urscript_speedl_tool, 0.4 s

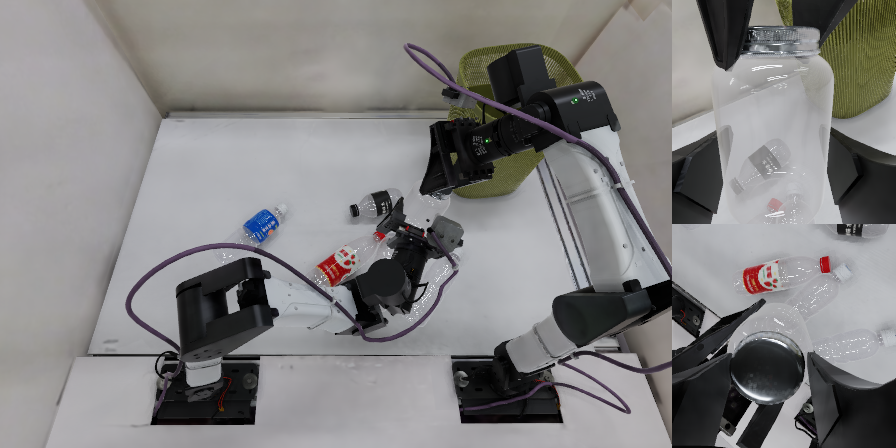R 174 541 391, -57 78 26, 79 44 43, 59. L 155 603 375, 36 -19 92, 92 23 -31, 70. Camera 852, 0 87 50, 100 0 0

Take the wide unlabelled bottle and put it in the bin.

speedl(in_tool([0.001, 0.000, 0.000, -0.02, 0.00, 0.00]), a=5) # right
rq_move(203) # right
speedl(in_tool([0.002, 0.000, 0.001, 0.00, 0.00, 0.00]), a=5) # left
rq_move(157) # left
